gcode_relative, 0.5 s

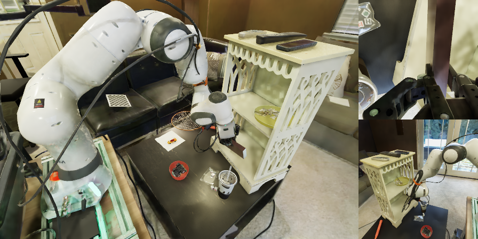R 666 -45 261, 41 -2 -91, 90 13 41, 19. Camera 83 -487 912, 41 70 -59, 86 -52 -2

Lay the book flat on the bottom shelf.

G91 G1 X61.1 Y16.2 Z-52.4 A0.7 B-6.7 C-6.0 S0.0
